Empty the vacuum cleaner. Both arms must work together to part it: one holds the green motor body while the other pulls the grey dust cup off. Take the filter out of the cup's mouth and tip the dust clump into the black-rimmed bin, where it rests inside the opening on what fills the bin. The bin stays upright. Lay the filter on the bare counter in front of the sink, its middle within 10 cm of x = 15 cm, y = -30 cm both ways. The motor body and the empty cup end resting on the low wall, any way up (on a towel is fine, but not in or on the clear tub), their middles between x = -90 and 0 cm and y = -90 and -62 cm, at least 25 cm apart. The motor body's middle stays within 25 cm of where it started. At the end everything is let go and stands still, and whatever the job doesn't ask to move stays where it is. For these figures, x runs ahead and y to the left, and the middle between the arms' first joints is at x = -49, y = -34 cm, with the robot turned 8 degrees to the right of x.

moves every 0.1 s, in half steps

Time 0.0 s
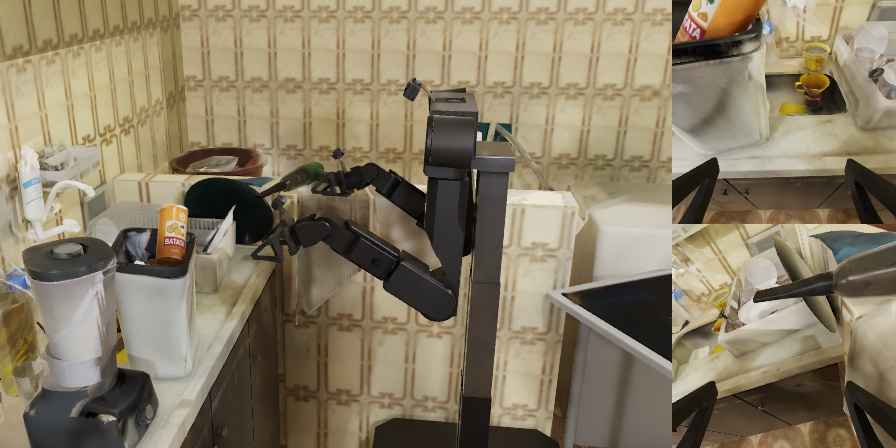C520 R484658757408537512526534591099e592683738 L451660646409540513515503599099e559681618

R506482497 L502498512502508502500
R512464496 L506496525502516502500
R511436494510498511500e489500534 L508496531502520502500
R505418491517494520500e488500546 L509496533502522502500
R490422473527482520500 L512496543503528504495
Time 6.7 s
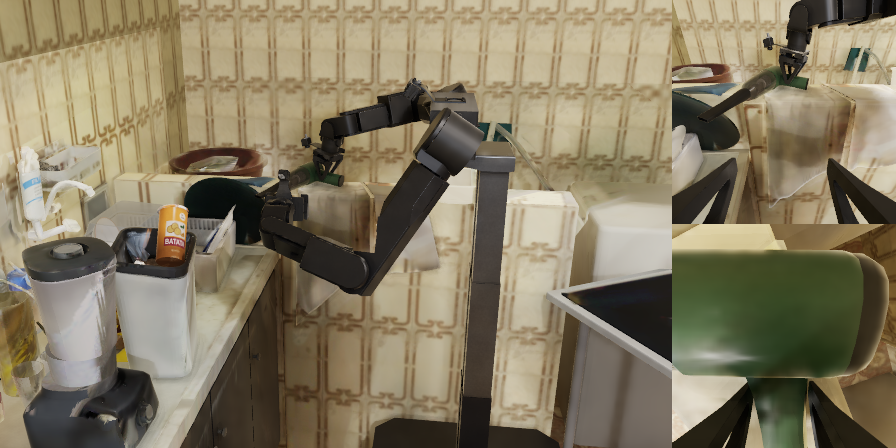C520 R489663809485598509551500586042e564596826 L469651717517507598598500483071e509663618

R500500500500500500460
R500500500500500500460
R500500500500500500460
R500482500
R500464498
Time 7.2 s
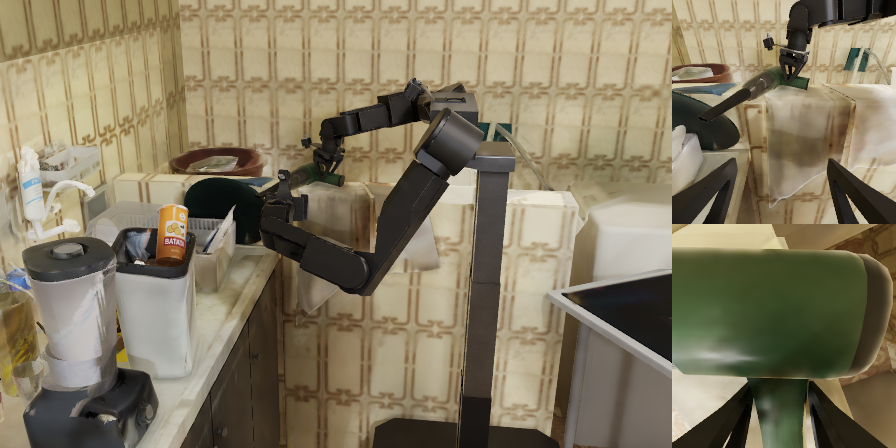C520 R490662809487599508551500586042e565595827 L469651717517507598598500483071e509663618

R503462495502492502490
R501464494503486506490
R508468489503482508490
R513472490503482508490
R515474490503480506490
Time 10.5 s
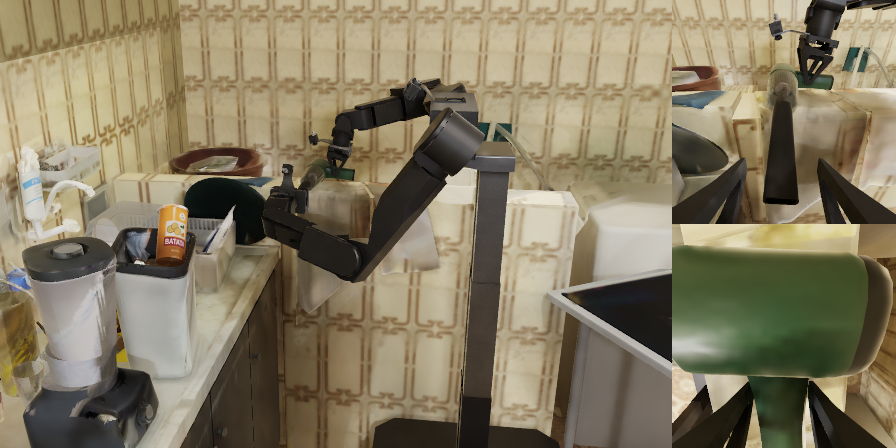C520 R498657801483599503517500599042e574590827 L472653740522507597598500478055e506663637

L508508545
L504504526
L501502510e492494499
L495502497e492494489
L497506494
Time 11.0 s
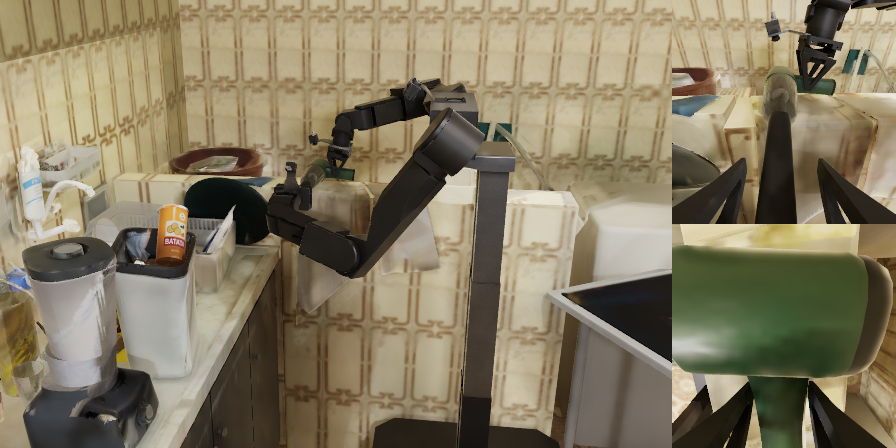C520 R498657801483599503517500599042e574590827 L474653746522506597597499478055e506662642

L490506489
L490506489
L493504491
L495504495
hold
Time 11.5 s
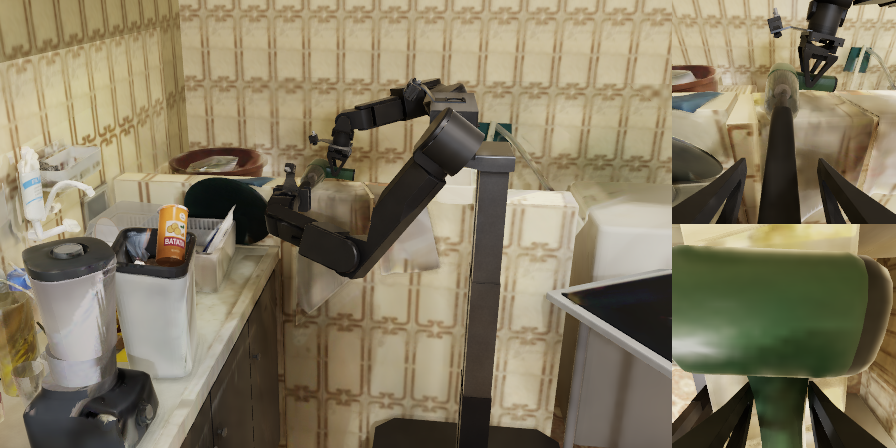C520 R498657801483599503517500599042e574590827 L473654745522507597598499478055e506662641

hold
hold
L498500498500500500460
L498500498500500500460
L498502498498498500460
L500502500500500500476
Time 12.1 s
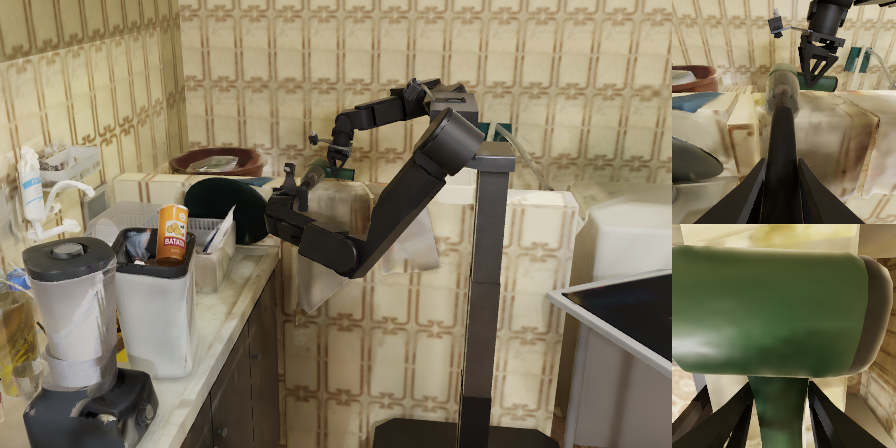C520 R498657801483599503517500599042e574590827 L473654745522507597598499478025e505662640

L502500500500500500476
L502500500500500500476
L499500490
L497498480
L493500465
R501502504 L490498457
R502502512 L486492443
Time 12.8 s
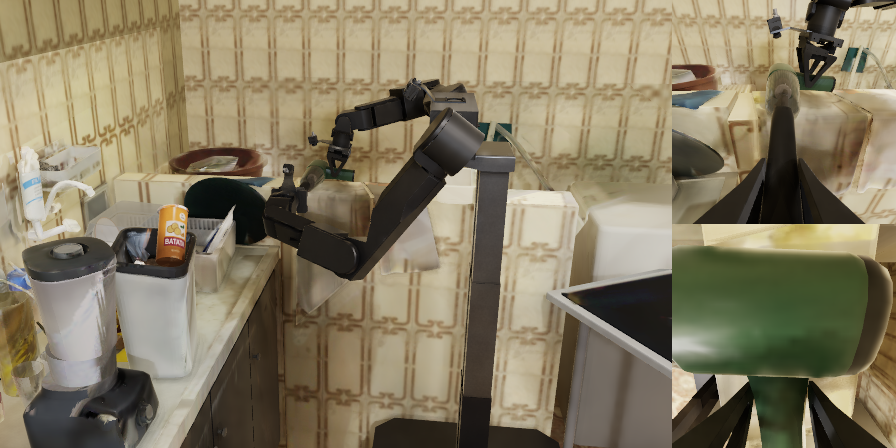C520 R497656797482598501513501599042e574590827 L472654741523507597597499477025e505662637

R503500522502506500490 L481488434
R506502529502510498490 L479488434
R507502533504512497490 L480488444
R502502516502506498490 L504482483
R501502506 L513480504507504503490
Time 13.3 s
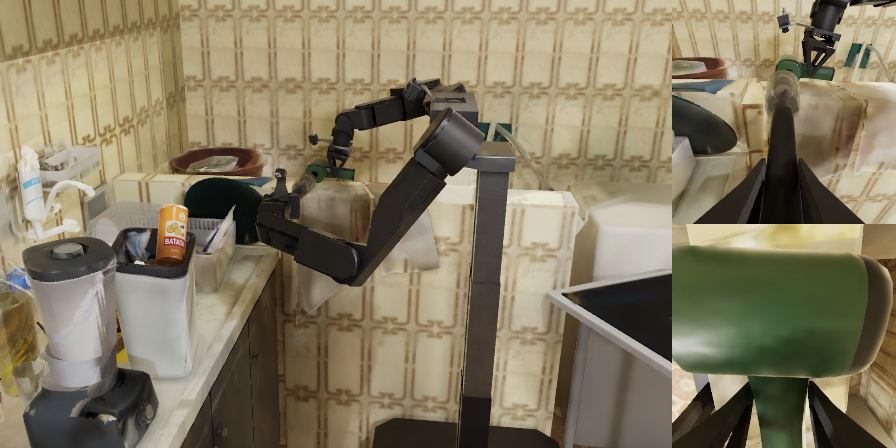C520 R498656800483598503516500599042e574590827 L468654728520509597598498480025e505661628

R501502504 L513484508505502503490
R501502504 L509486509
L511484507e498498500
L509484507
L511494507
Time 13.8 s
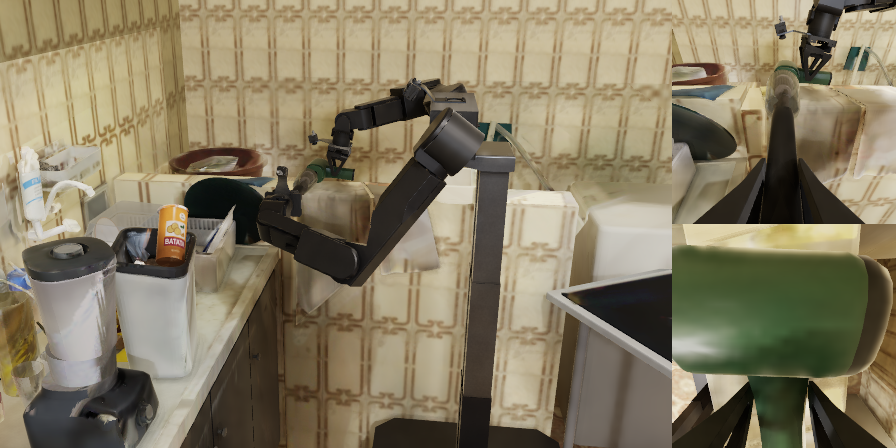C520 R498656800483599503517500599042e574590827 L468652729520508598598499480025e505661628

L507496505
L504496501
hold
hold
hold
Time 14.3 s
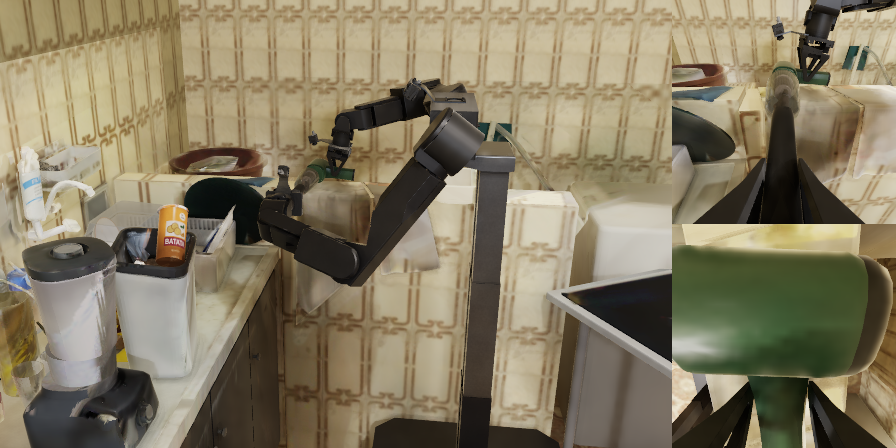C520 R498656800483599503517500599042e575589827 L469652729521508598598500479025e505661627

hold
R512490498 L499506480504498497490
R522482497 L498512460506496497490
R556478494 L493522436506492497490
R584482482498494502490 L489530419506488497490
R618490475498490500490 L489524425506488499490
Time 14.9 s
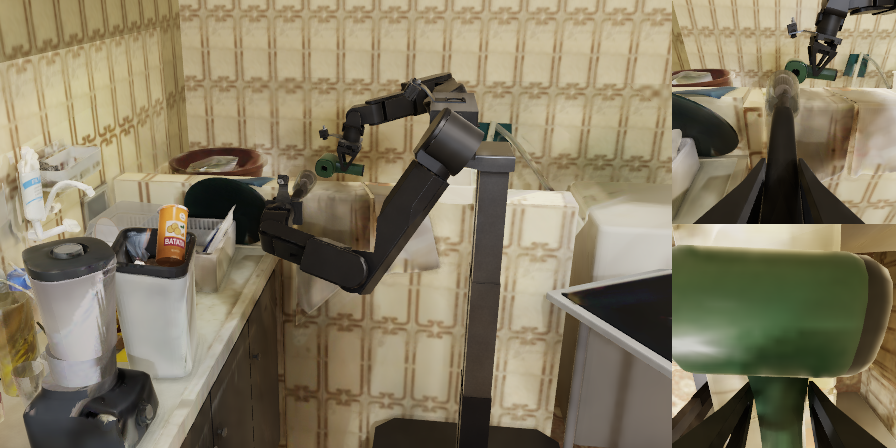C520 R508652802481598504518500598042e586583826 L469654719517501599599500483025e510664621

R637502472499492496490 L493518438506490499490
R647508467499492494490 L495508466502494500490
R644504463497490494490 L496504484
R623514468497492494490 L497500494
R601526474499496494490e540436466 L497500494e494492489
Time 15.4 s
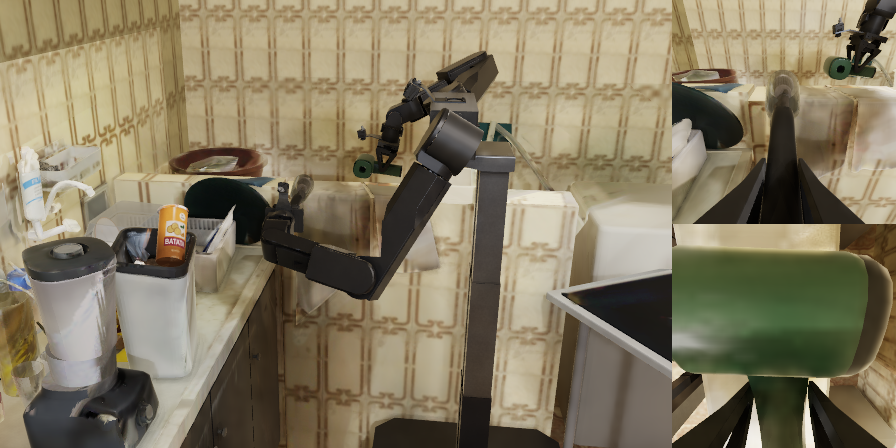C520 R537653799479598504515499599042e609568819 L468656713514499599599500486025e513665616

R563544477497496492490e495466491 L497500494e494492487
R541552478497494490490 L499506494
R514540486497496496490 L495498497
R508530485497496494490 L498498500
R506518487
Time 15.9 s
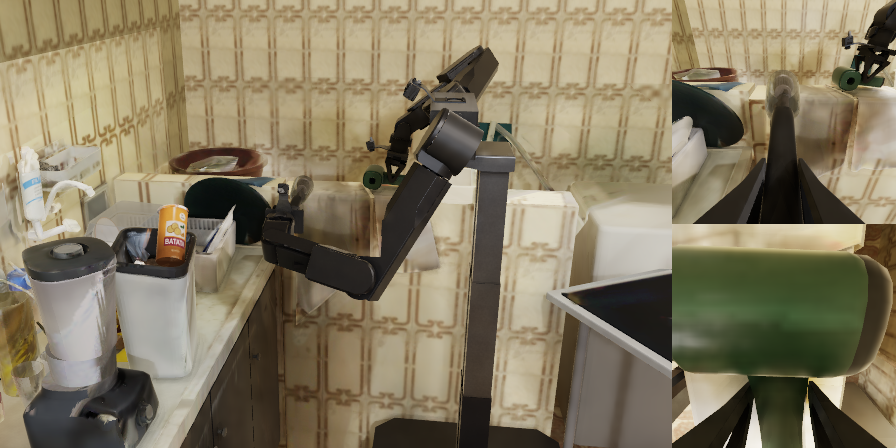C520 R543661797482598503513499599042e607565819 L469657713514500599599500486025e513665615

R507512491
R507508493
R507508493
R507508493
R507508493
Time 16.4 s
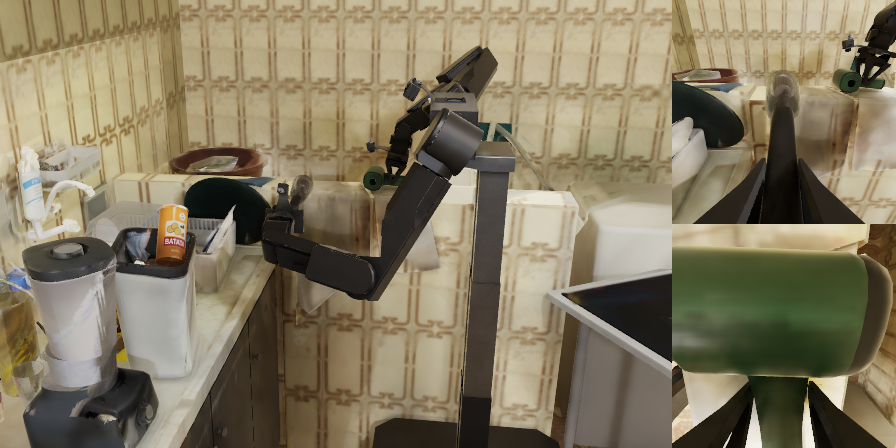C520 R544661797482598503513499599042e607565819 L468657713514500599599499486025e513665615

R503506493
R501504496
R501502496
R502502498
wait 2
R502500498498500500526
R502500498498500500526
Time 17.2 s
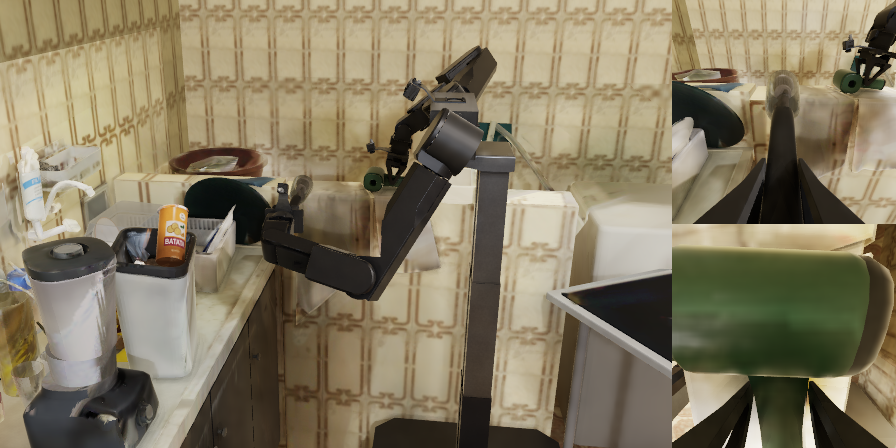C520 R544662796482598502512500599052e606566819 L468657713514500599599500486025e513664615

R502500500500502500525
R502500502500502500506
hold
hold
hold
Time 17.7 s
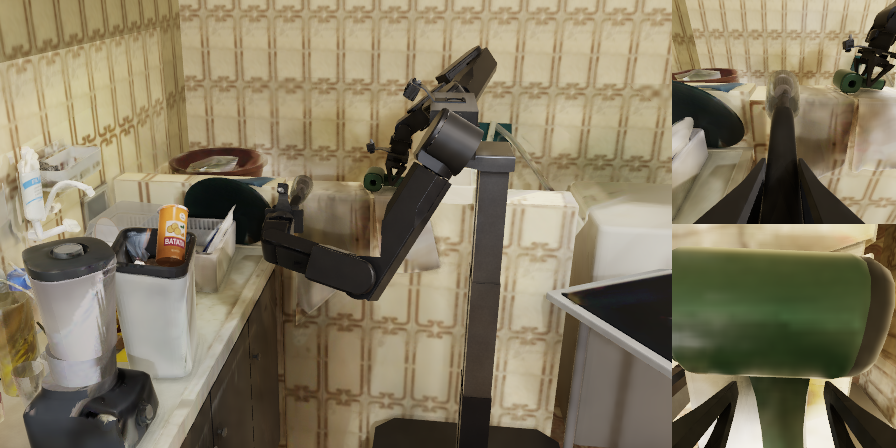C520 R544662796482598502512500599067e607565818 L468657713514500599599500486025e513664615

R504482501
R506464499
R505424503503500504500
R503396495501496506500
R473406492502480514500
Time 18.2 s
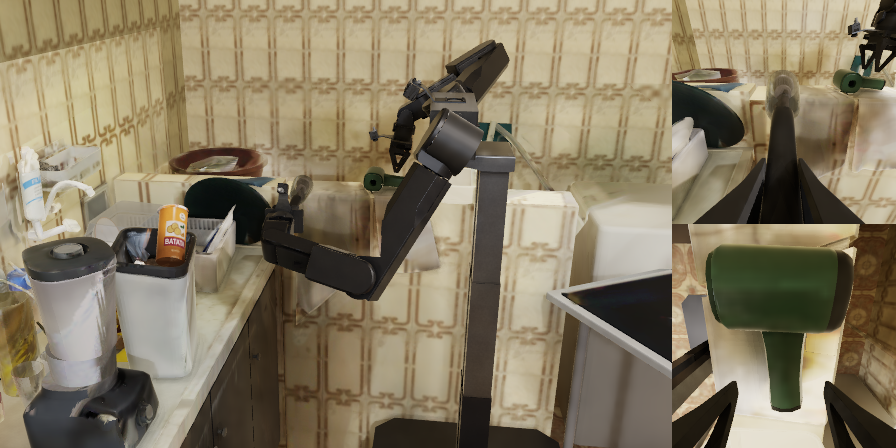C520 R546649795485599500510502600067e615560814 L468657713514500599599500486025e513664615

R450432487500468516500
R420462479496456517500
R401478484495452521500
R393488485493448521500
R395486489495450519500
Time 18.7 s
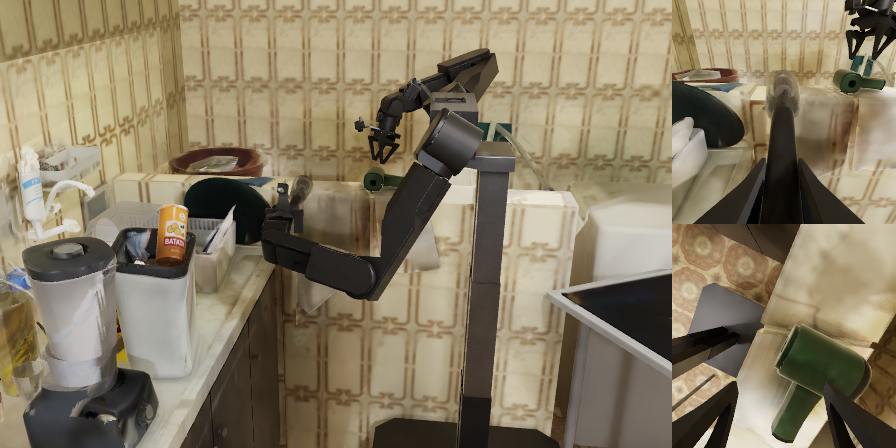C520 R529642787477596484465507593067e609567818 L468657713514500599599500486025e513664615

R394484493495452519500
R391484489493452519500
R392486491493452519500
R389484489493452521500
R389484489493454519500
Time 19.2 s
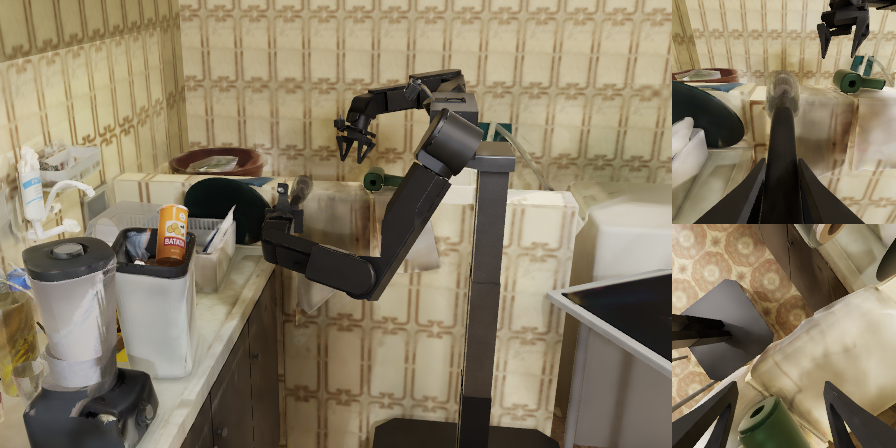C520 R508641779478591464424507564067e587584826 L468657713514500599599500486025e513664615

R389484487493454519500
R387494484490454518500
R386500482490456516500e371580490
R389518475488462512492e369580476
R396534464483464508492
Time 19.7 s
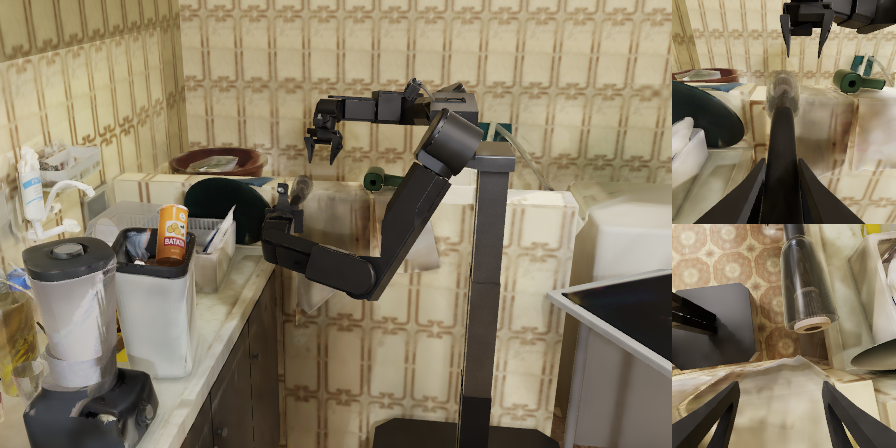C520 R484642771487584447403499523061e559601825 L468657713514500599599500486025e513664615

R426540476490476501492
R441528486494488501500
R470508502
R481496509
R491492505
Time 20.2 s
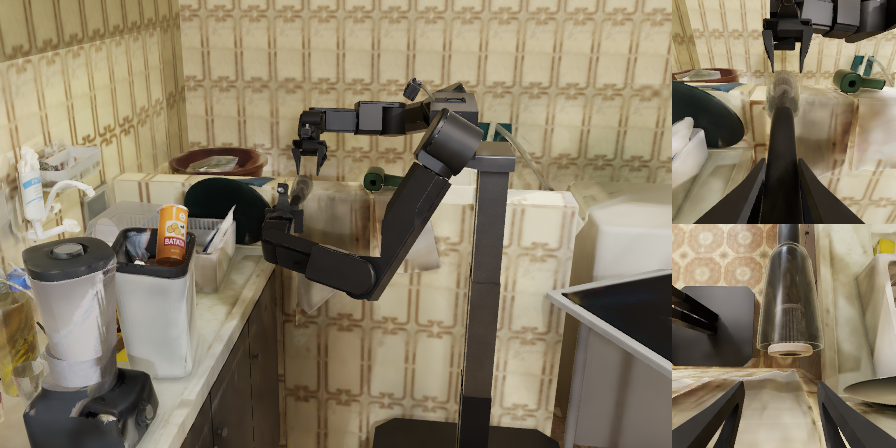C520 R477648767493582443401501513056e546607820 L468657713514500599599500486025e513664615

R491492505
R491492505
R491492505
R494496501
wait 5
R496514488
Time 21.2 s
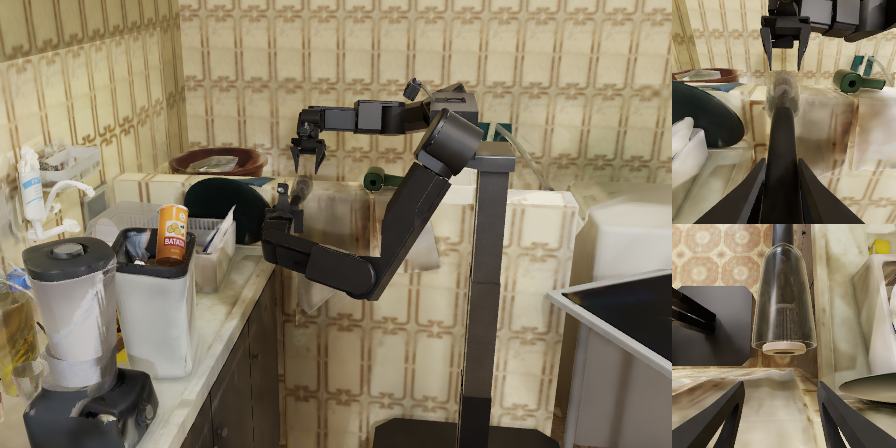C520 R475647768491582444401499514056e545608820 L468657713514500599599500486025e513664615

R495528477
R497536462496498499494
R500540458496496499494
R501524465
R502510469
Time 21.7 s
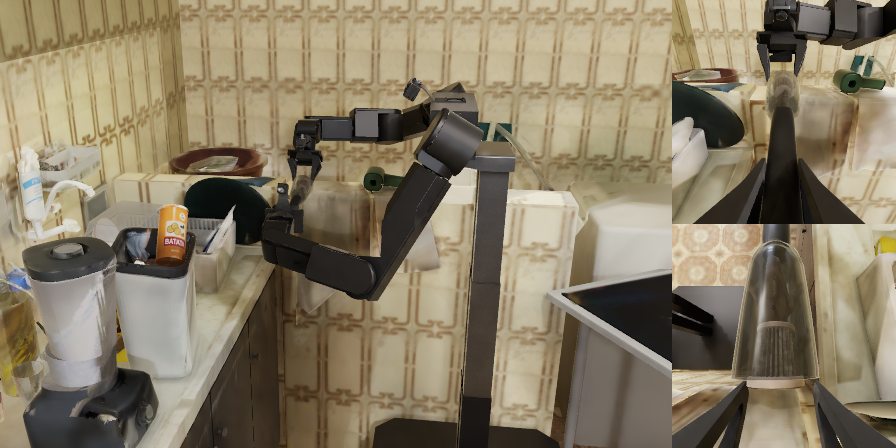C520 R473654762492582444401500514050e542613818 L468657713514500599599500486025e513664615

R506502483
R508502489
R509500491
R509500491
R509500491
R509500491
R507500491
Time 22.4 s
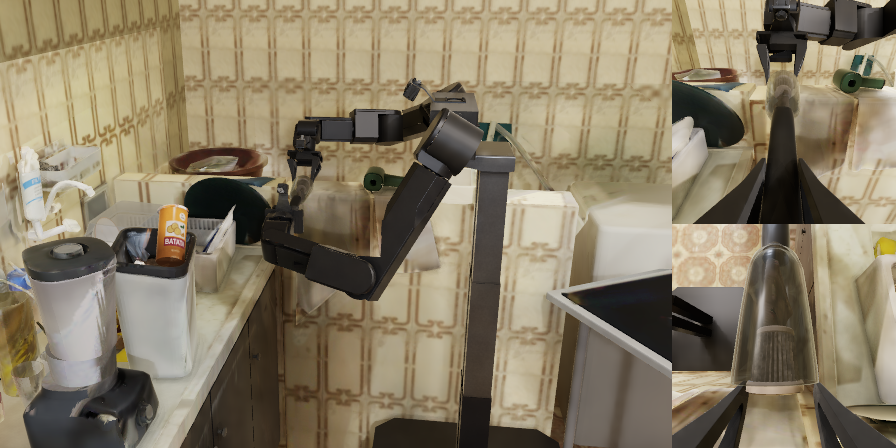C520 R473654761492582443401500514050e542614817 L468657712514500599599500486025e513664615

R505500493
R505500493
R505500493500498500460
R505500493500498500460
R504500497500500498460
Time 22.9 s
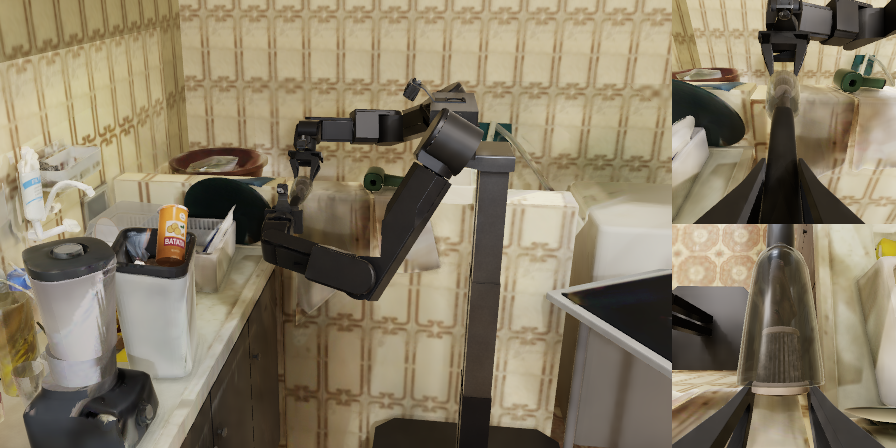C520 R473654760492582444401499513041e542614817 L468657712513500599599500487025e513664614

R502500498500500498460
R500498498500500500460
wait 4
L498500488
L497500476
L493502450
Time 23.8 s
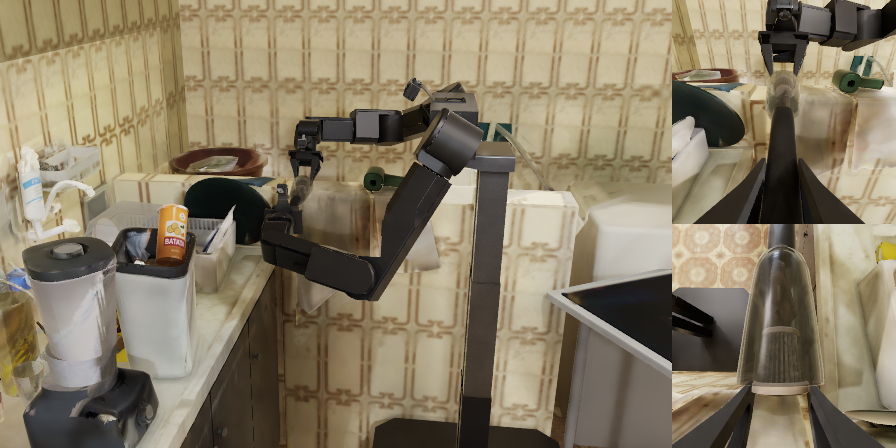C520 R474654759492581442401499512041e542614817 L468656710514500599599500486025e514664612

R497500505 L488506429
R496504513 L488500403502490500490
R495504519 L489492393506478501490
R496502515 L509480396515466504490
R497502510 L522470402519456503490e623530428
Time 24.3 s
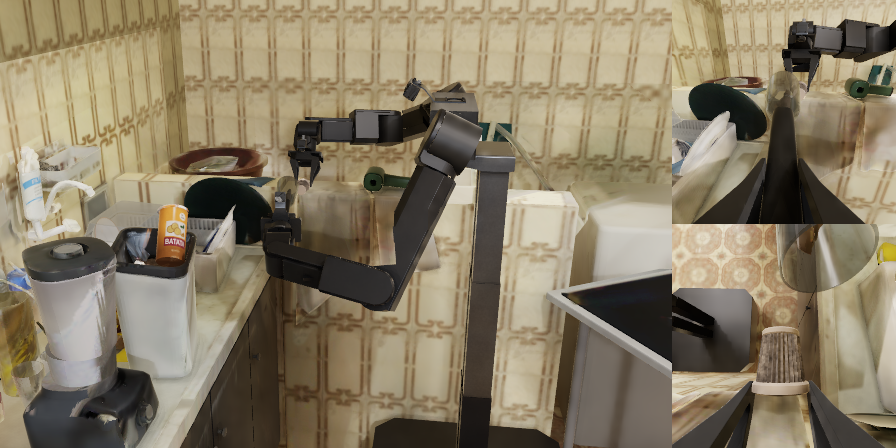C520 R474654759493582443401500512041e541614817 L465653689495491600600500505025e525665599

R486498488500506500490 L533460402519454507490e633528439
R473494467502510500490 L539456402516456510490
R453486426504512499490 L530448399518454510490
R437476386502514502490 L530452401515454508490
R431470356500512502490 L523454394513450506490
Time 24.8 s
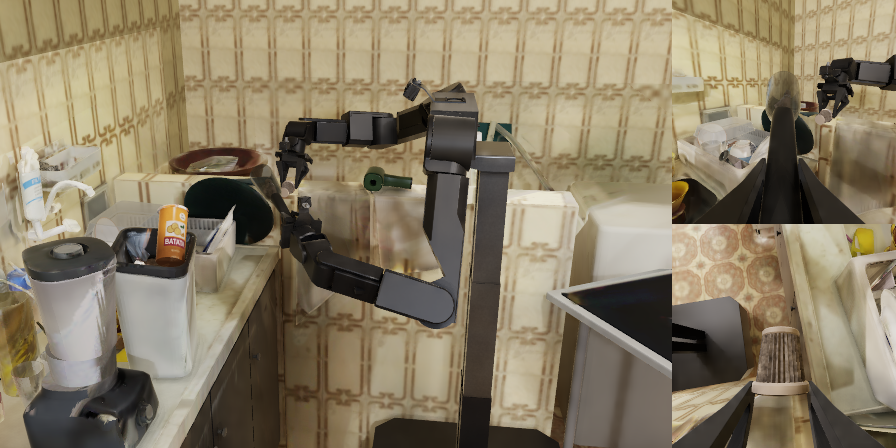C520 R462653748484584448405502532041e533616812 L468643663455477586588500547025e555670591

R433472358502514502490 L523456394511450507490
R428472361504518501490 L519458392509450505490
R429470358504516501490 L515458393507450503490
R429480358502518502490e404490407 L510462385500448500490
R424494363502524500490e409486400 L508464384498448498490
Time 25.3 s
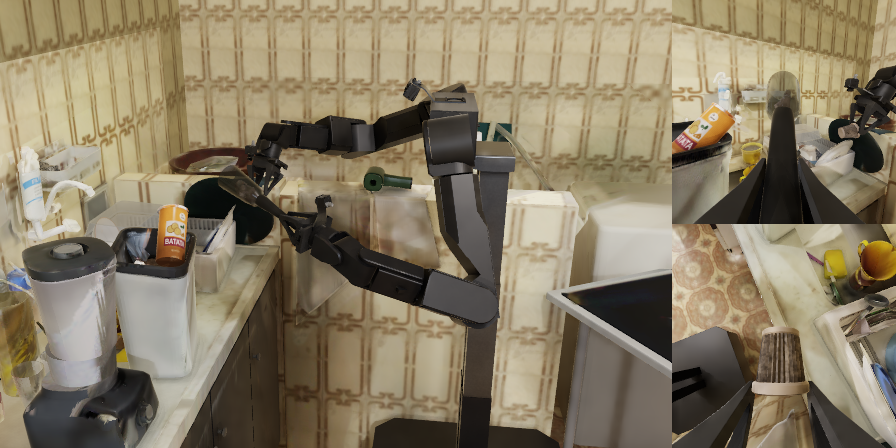C520 R444648720475586455413501550041e513618795 L469635637424473559561498579025e576671592

R427526381506530499490 L504466386495450497490
R429546381502532500490 L500468387495450497490
R447584394500532498490 L492476400495450495490
R457612411498534498490 L485484411495448493490
R481648438497532494490 L469494452497456490490
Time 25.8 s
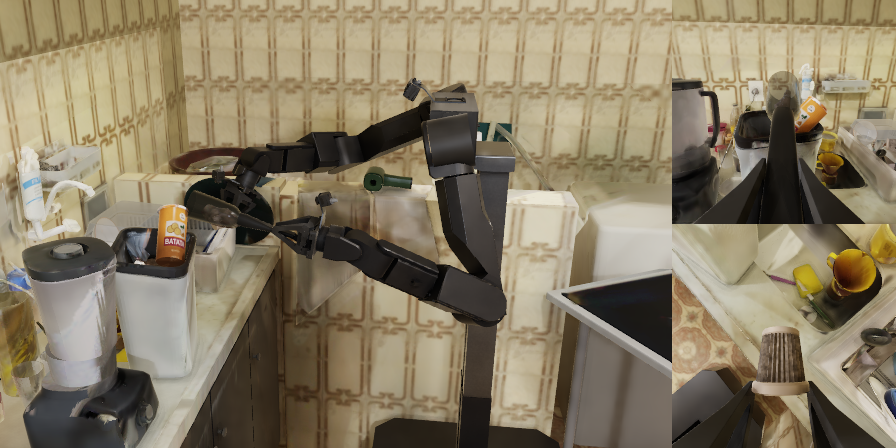C520 R425663695458585467436498576041e499624768 L464632607402485514514500599025e581673598

R492658455497530494490 L453492482499462492490
R495654462498530498490 L459496510501478496490
R493652463496530499490 L470500518504488497490
R496650460495522497490e517564407 L487506508502492498490
R496646468499520496490e514550399 L495500507
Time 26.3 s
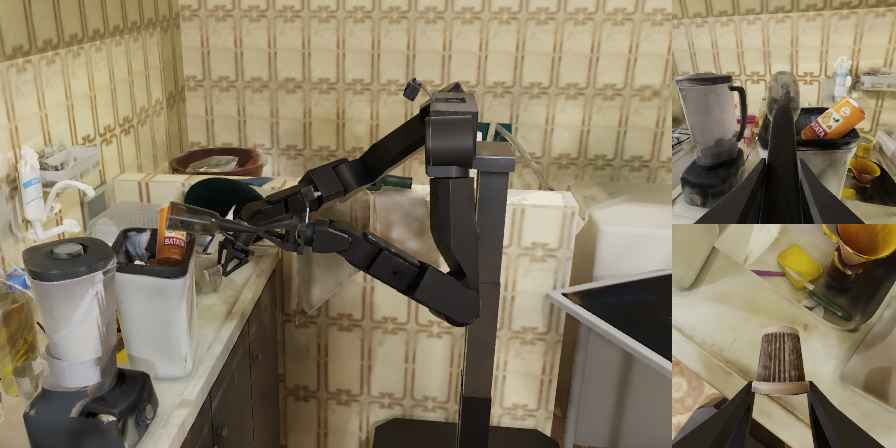C520 R420697686449582476455498589041e501639750 L457632607401488496496500600025e570678608

R499612482497514492490 L500504502
R499578496501506494490 L500504500
R498544502 L500504500
R502532502
R502512488
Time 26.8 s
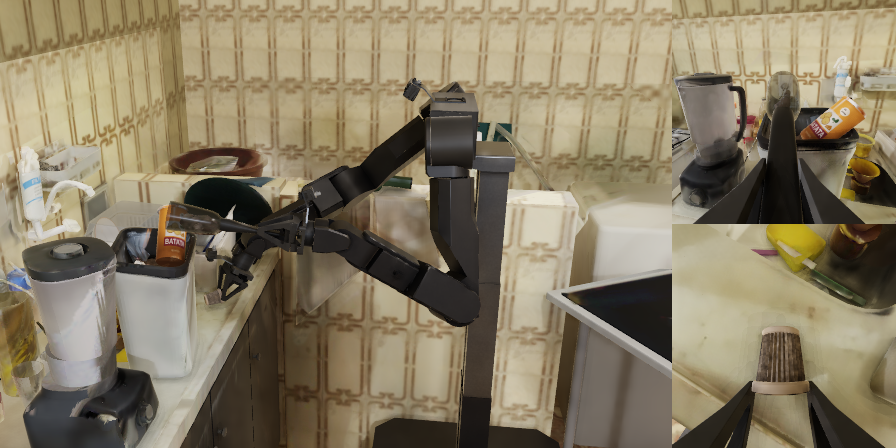C520 R419713687449584479459498591041e502642740 L457632607401488496496500600025e570679608

R505502479
R503498481
R504496483
R504496483
R504496483
R502496484
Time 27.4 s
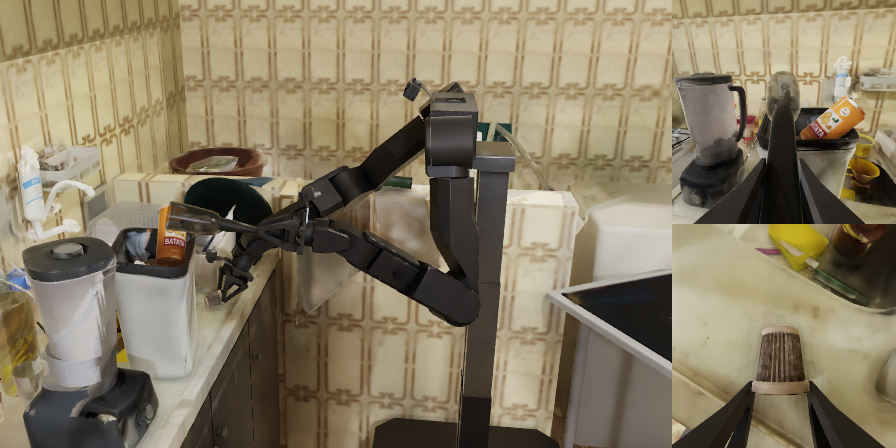C520 R420713686450584479459499591041e502642739 L457632607401488496496500600025e570679608

R502498488
R501498492
hold
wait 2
R500500500500500500522 L498490502501500490490
R502500500500500500522 L498482502501498482490
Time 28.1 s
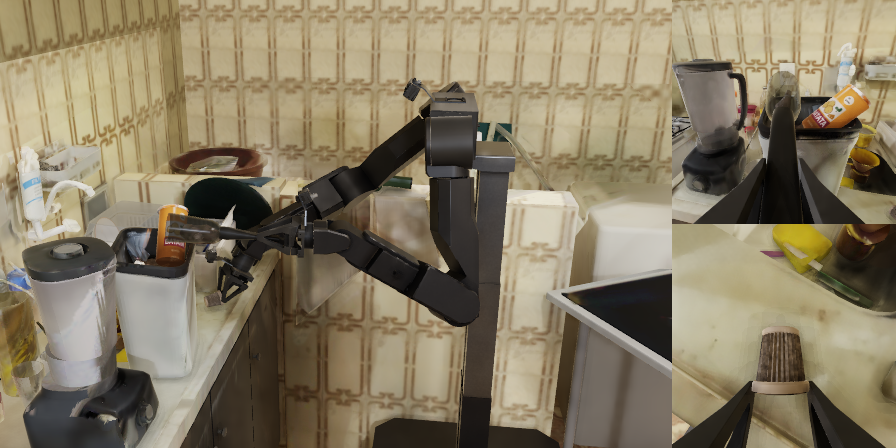C520 R420712685450584478459499591049e502642739 L456635606400498495495498600025e569678608

R504492501500500500520 L499450506500500484490
R511486505 L501430508498500484490
R521460507 L499426504495500482490
R529444522 L497428507496500484490
R526402527500494500500 L493430505496500484490
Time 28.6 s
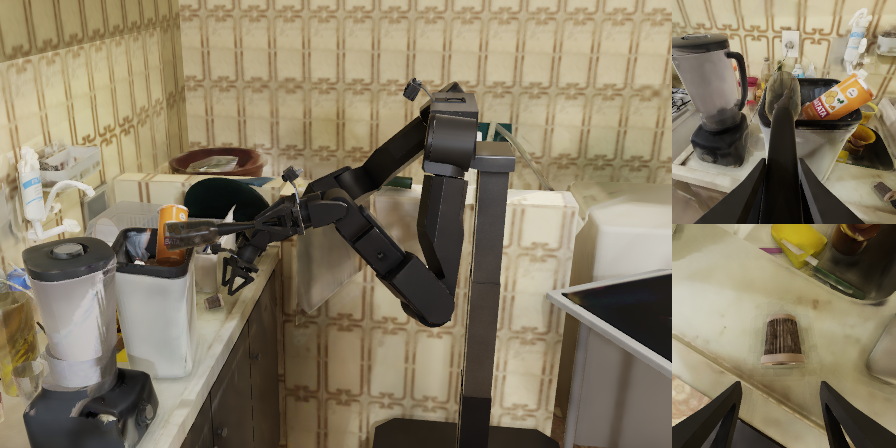C520 R424707687451585480460499592060e504644745 L455628607402520493493498600025e555677604

R521366519500488498500 L490434503497502480490
R506334513500484500500 L486432500497500480490
R493316519500486502500 L481430497498500484490
R491318525503488504500 L480442499498502486490e423438440
R503334532502488500500 L481460493498500486490e459406383
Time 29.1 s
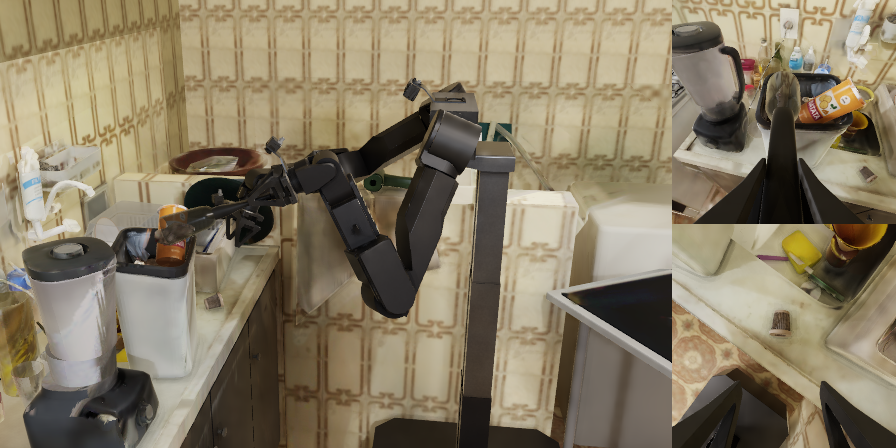C520 R429671693462590478451501587060e501632762 L452615608409540495493496600025e531663593

R513346549502488500500 L482472490494500483490
R515346566502488502500 L484474490489500481490
R529362589503490504500 L482466490493500481490e477318368
R536374600503492506500 L480464489493500479490e477314396
R550394610501494506500e543428615 L481460478489496481490
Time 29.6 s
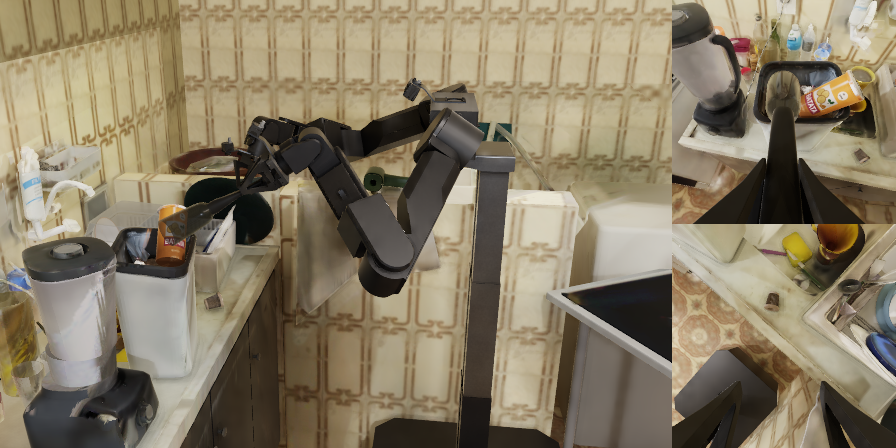C520 R437640710468591474443503582060e503618780 L448609608417556496494499600025e526628563

R555404615499494508500e557424619 L482462484495496482490
R561416633505496509500 L489482492498498488490e493418477
R569434628503496506500 L495486478494496499490
R568438624501496506500 L499496482
R569438628501498508500e609444600 L501502490e508468489
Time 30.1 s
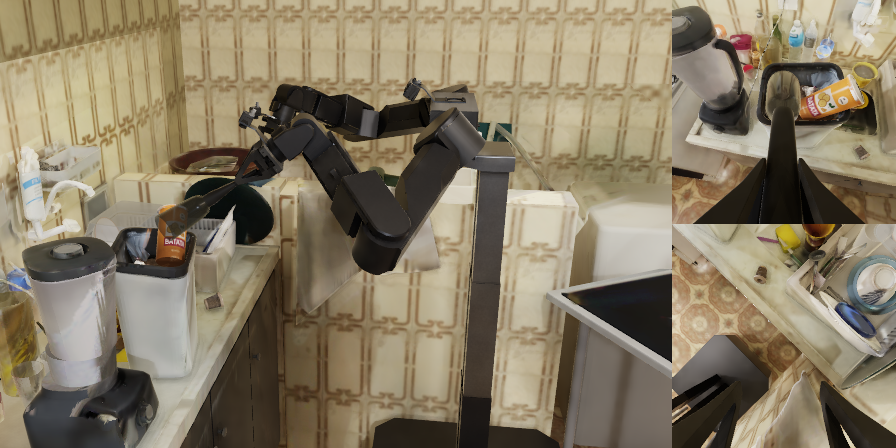C520 R452623739467590471439503579060e521606806 L446606609420560496495499600025e524613558

R567436634501498508500e618438592 L501502490e510460486
R568432636503498508500 L504492483496496499490
R562444625 L501486492
R557444615501500506500 L498496500
R543454587501500506500e586452534 Le507458489
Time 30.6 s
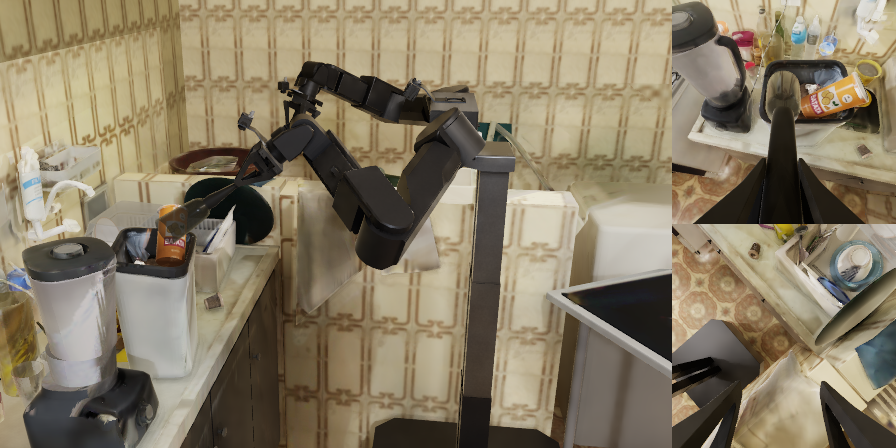C520 R468610767465588469435501576060e546596822 L446606608421561496494499600025e525609557

R528464573501506504500e568454523 Le508452489
R514486542 L505498489494498501490
R503502522
R499502510 L503506506
R499502508 L503508508
